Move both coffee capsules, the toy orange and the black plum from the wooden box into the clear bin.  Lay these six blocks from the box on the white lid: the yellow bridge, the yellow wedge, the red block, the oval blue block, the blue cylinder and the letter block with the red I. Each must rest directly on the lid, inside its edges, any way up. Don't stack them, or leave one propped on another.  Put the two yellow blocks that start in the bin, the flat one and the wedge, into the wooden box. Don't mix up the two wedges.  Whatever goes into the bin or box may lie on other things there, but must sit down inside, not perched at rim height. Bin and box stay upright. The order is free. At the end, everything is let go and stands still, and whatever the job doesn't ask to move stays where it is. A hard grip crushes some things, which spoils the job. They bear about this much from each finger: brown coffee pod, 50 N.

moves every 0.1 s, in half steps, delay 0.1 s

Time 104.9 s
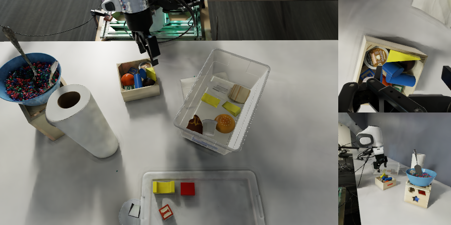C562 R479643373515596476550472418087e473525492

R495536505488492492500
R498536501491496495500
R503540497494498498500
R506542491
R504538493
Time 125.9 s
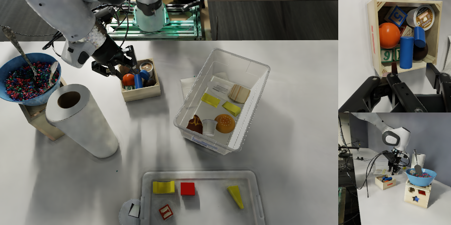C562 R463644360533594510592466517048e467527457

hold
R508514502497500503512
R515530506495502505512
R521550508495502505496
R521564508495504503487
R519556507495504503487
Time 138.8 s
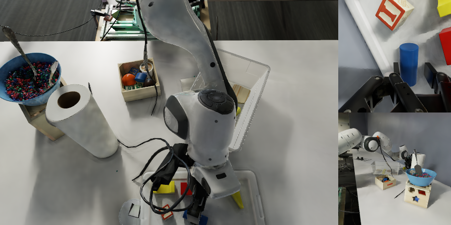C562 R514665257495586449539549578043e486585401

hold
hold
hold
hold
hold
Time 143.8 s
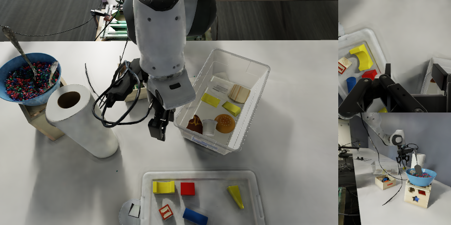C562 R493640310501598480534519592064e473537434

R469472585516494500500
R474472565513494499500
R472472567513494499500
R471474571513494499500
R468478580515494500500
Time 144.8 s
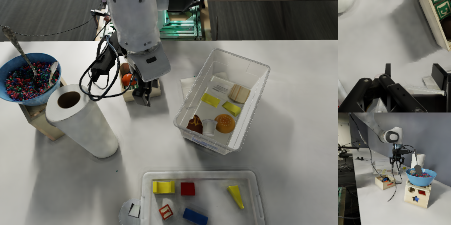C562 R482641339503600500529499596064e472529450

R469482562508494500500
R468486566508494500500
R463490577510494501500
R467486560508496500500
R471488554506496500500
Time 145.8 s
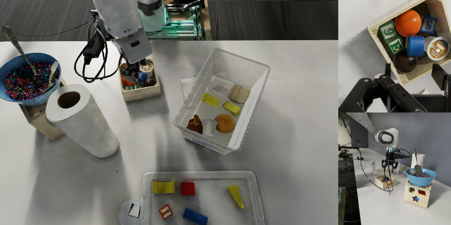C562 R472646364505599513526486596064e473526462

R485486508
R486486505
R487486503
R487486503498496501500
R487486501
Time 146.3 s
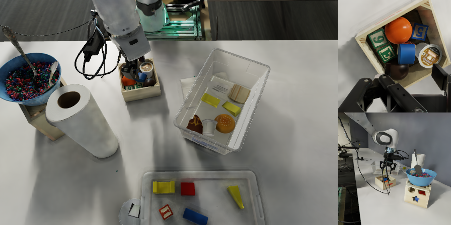C562 R471647368505599515526484595064e473525464

R489484495
R491482489
R492480483
R493478479
R492478477
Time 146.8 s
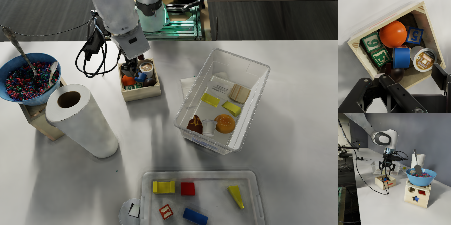C562 R470648371505599516525483595064e473525466

R492478477
R494480478
R497486481
R500492485
R500500492
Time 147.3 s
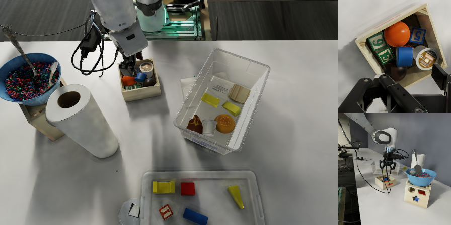C562 R469645369505599513525486596064e473525467

R499504496
R498504499
R498506499
R498506499
R498504499
R498504499
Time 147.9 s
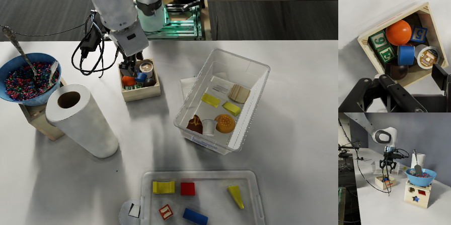C562 R469645368504599513525486596064e474525467

hold
hold
hold
hold
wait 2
R501518502500504500488
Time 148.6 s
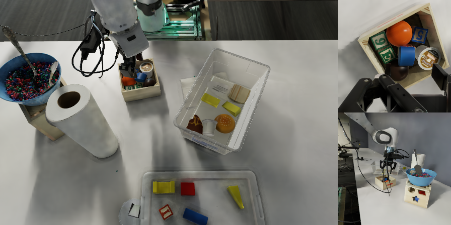C562 R469646368504599513524486596064e473525465

R503536505498506501488
R503536505498506501491
R506544510498508501500
R505542512497508503500
R507540512495508503500
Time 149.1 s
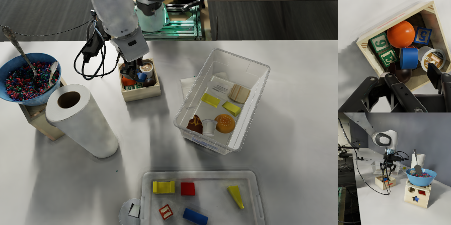C562 R469651368504599513527487595052e473525464

R505536512495506503500
R505530512
R503526511
R502522509
R502522509
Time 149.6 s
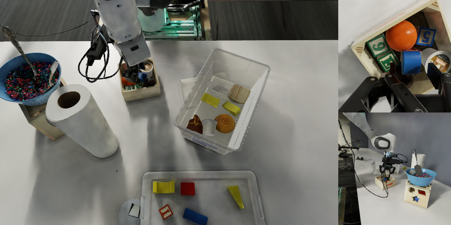C562 R470655369504599511528488595052e473526462

R502522509
R502520509
R502516507
R502510507
R502508507
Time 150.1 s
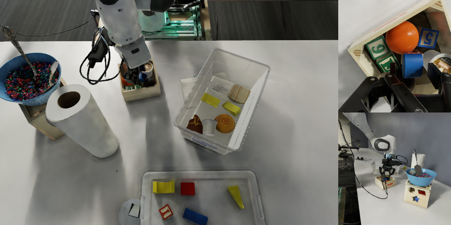C562 R470658369504599511529488595052e472526461

R502506507
R502504507
R502504507
R502502507
R503498505
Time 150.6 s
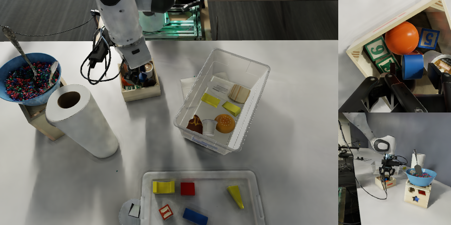C562 R470659369504599511529488595052e472526460

R501496502
R501494502
R501494502
R499496502
hold
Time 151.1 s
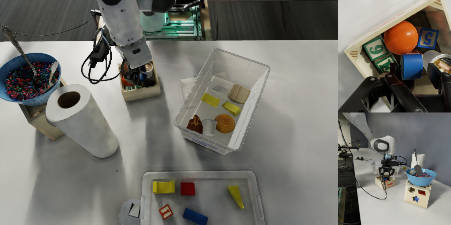C562 R470659370503599511529489595052e472526461

hold
hold
hold
hold
R500500500502500499460
R500500500502500499460
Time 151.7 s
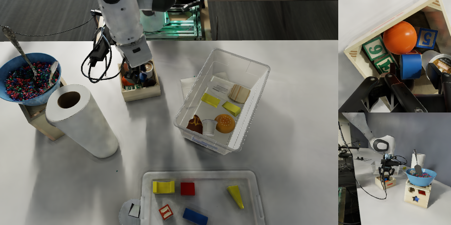C562 R470659370503599510530489595049e473526461

R500500500502498499460
R502500501502498499461
R502500501502498499471
R502500501502498501471
R502500501502498501471
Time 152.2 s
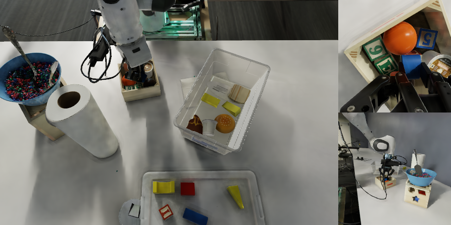C562 R470659370503599511529489595028e472526461

hold
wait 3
R499488498
R499476496
R499452496
R499430498
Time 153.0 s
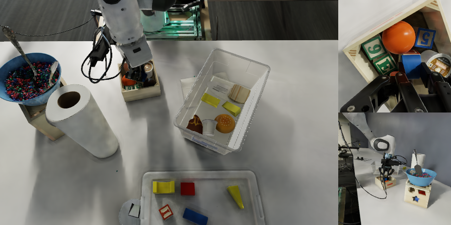C562 R470657370503599512529487595028e473526463

R498416499
R499410502
R499434504
R501460504
R503482505
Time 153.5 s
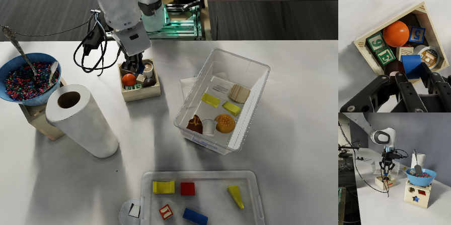C562 R470645369501599512529488595028e474525468

R503494503
R503498503
R503498503
R505498503
R503498503
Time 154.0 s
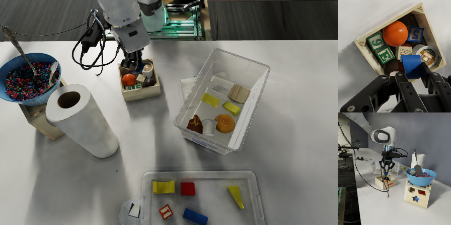C562 R470644369503599512529488595028e474525469

R503498503
hold
hold
hold
hold
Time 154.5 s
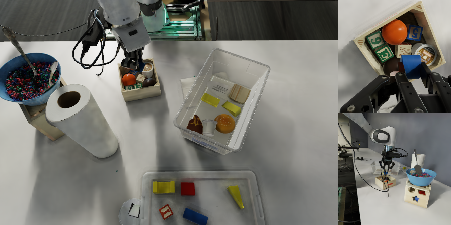C562 R470644370503599511529488595028e475524470

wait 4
R513490476498500499490
R525480455496498499490
R538470429494496498490
R546468413494496498490
R551472404496496499490
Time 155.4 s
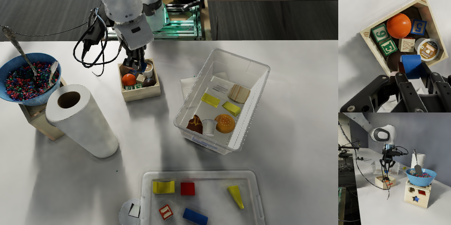C562 R474639364503600507526492596028e475525469

R542486422
R540492420500500500490
R540494413500498500490
R544492404498498501490
R536494419
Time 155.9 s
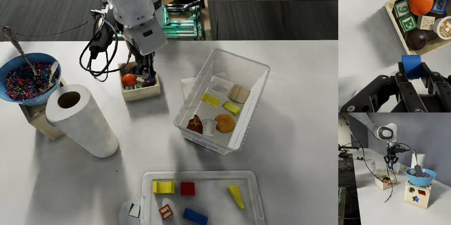C562 R482635352505600503523496597028e474526462

R538496415497496503490
R537498410497496505490
R541498401495494505490
R534500414495496505490
R537504410495496505490
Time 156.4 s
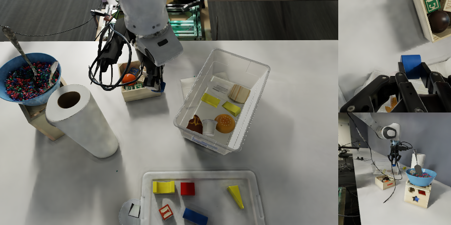C562 R490633339505600499518500598028e473528453

R538506405493496504490
R545504394491494504490
R538506407491496502490
R541510401491496504490
R540512397489496503490
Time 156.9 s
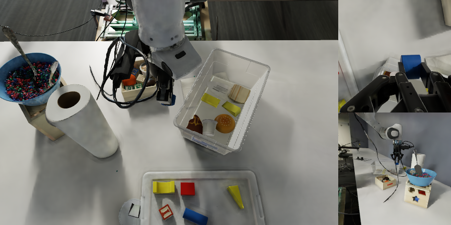C562 R497632327504600496513504599028e474532443

R547512386487496503490
R541514401489496501490
R542516399489496503490
R543518394487496503490
R548520384485496502490
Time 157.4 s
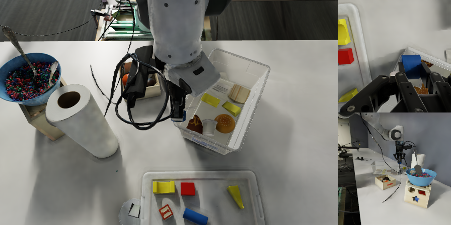C562 R504633315503600490508509599028e474538434

R541518401487498501490
R542524399487498501490
R543526394487496503490
R548528384487496503490
R540526399489498503490
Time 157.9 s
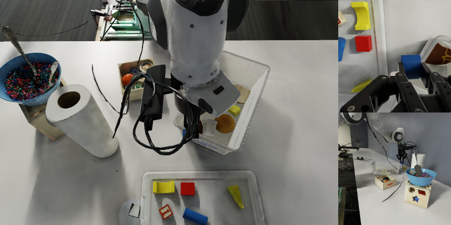C562 R511635303503599485503515599028e476544426

R540536399489498501490
R536542398489498503490
R540546391487498503490
R532540405489500503490
R531550407489500501490
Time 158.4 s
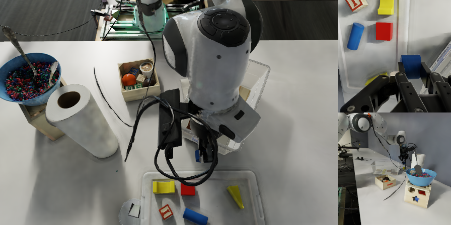C562 R519641289503598480498520598028e480556415

R529560408489500503490
R529568406489500503490
R521556421489500501490
R516562432489500501490
R508560440491500502490
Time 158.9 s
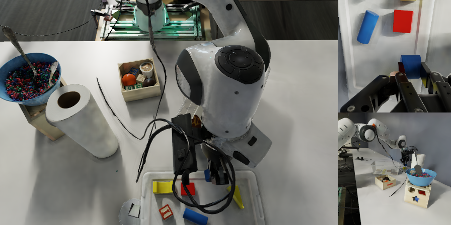C562 R524649280503597478495522597028e484567408

R504558445489500501490
R502544453491500502490
R501540459491500502490
R497536464491500502490
R497532466491500502490
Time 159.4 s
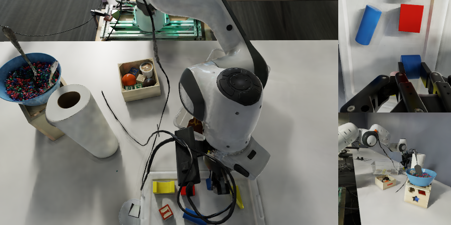C562 R526658277503597477495524597028e486575405

R494532469491502502490
R493526471491502502490
R495526472491502502490
R495526474493502502490
R496528476493502502490
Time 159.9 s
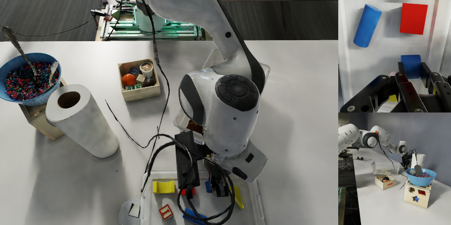C562 R526661276503597476494524597028e486577404

R497526474494502500490
R495520474494502500490
R495516474494502500490
R495512474492502500490
R495510474492502500490
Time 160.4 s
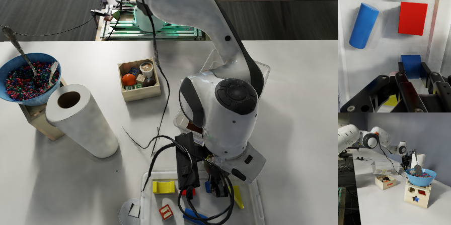C562 R526663276503597476494524597028e486578403

R495510474494502500516
R493510479496502501516
R496508482496502501516
R499504489496502499510
R501502496
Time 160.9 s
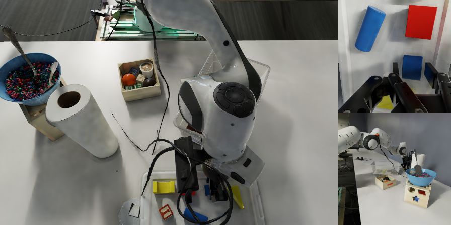C562 R525665273502596473494527596044e486580403

hold
R499496502
R499496504
R501496504
R501498504
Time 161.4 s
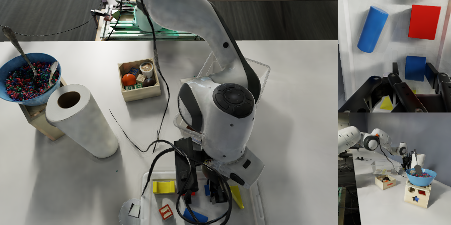C562 R526665272503596472495528596045e486581402

R501498504
R501498504
R501498504
R501498504
R499498504
R499498504
R497498503
R497498503
R497500503
R497500505
R498500506
R498500506
R499500504
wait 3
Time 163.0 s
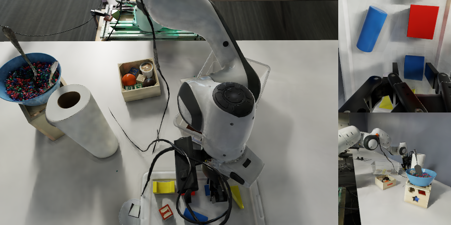C562 R525665273503596473495528596045e486580403

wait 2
R500480506
R499458510
R499428510
R497408510
R486398529506500502540
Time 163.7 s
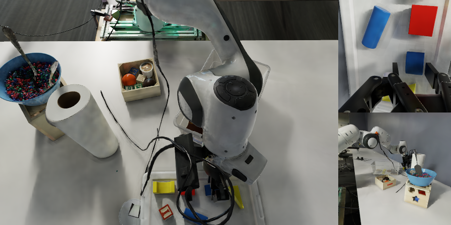C562 R526657273503596471495529596045e485575405

R475398545508500502540
R461418566508500502537
R451436580510498501527
R446454591510498501518
R461474574511498499508
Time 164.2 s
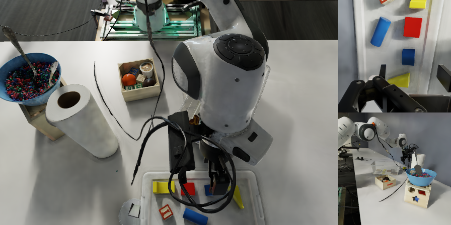C562 R519641280501596473495527596085e481562411

R461480576509496498500
R462484579509496498500
R456482586507496496500
R468484564505496495500
R464484565503494495500
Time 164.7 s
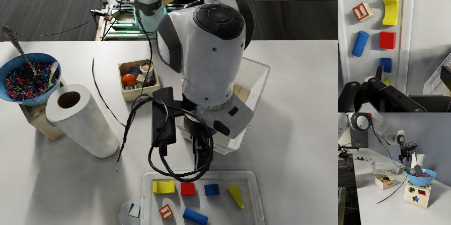C562 R512638292499598478495522597085e477551419

R460486570503494495500
R456486577505494495500
R467488560503496497500
R465488561503496497500
R463490567503496495500
